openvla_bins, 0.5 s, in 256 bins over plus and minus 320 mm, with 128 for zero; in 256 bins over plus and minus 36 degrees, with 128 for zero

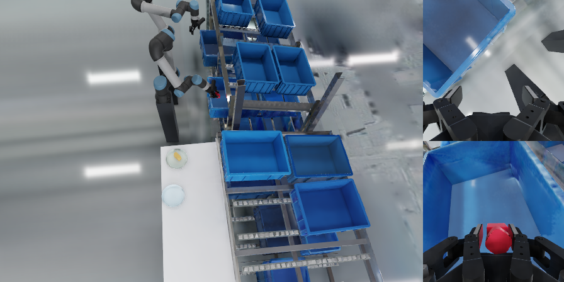R 49 -408 2568, 60 30 74, -9 95 -31, 37. L -145 -1013 2717, 0 46 89, -61 71 -36, 85. Camera 2244, 0 -46 -89

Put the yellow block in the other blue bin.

128 128 128 128 129 130 216 128 128 128 128 128 128 255
